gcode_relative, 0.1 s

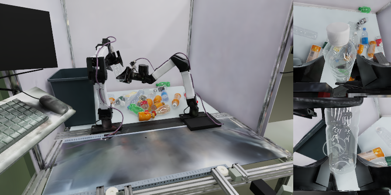R 263 191 272, 45 89 10, 76 -33 -57, 55. L 334 199 347, 76 -37 -54, -19 -91 36, 86. Camera -994 251 608, 91 -19 -37, -22 -98 -2

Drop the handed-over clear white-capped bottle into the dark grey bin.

T1 G91 G1 X0.0 Y0.0 Z0.0 A0.0 B0.0 C0.0 S15.1
T2 G91 G1 X0.0 Y0.0 Z0.0 A0.0 B0.0 C0.0 S82.1
